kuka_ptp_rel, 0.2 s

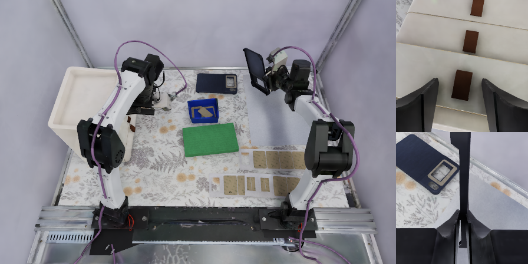R joints -2 103 73 8 -29 -22, 526 -252 189, 83 45 -32, 52 -83 18, 9. L joints -18 110 111 -87 -19 69, 368 276 205, 17 31 -93, -98 -3 -19, 56. Camera -182 7 951, 51 2 -86, 1 -100 -1

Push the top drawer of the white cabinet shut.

R: PTP_REL {A1 -0.17, A2 1.99, A3 2.37, A4 -1.64, A5 2.62, A6 -8.60}
R: GRIP(0.0)
L: PTP_REL {A1 0.50, A2 0.03, A3 0.12, A4 -0.02, A5 0.06, A6 0.38}
L: GRIP(55.8)
